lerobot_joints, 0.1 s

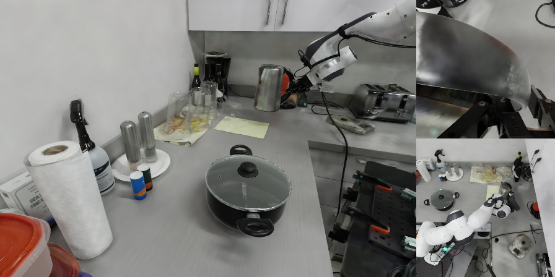R joints -75 47 42 -100 39 179 132, 614 -511 185, 73 -16 -67, -53 -74 -41, 26. Camera 255 647 491, 56 -68 -47, -77 -64 1
{"j1.pos": -75.2, "j2.pos": 47.2, "j3.pos": 42.2, "j4.pos": -100.3, "j5.pos": 39.3, "j6.pos": 178.6, "j7.pos": 131.6, "grip.pos": 29}

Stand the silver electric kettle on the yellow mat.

{"j1.pos": -70.9, "j2.pos": 45.0, "j3.pos": 41.2, "j4.pos": -102.6, "j5.pos": 40.0, "j6.pos": 180.1, "j7.pos": 133.4, "grip.pos": 0}
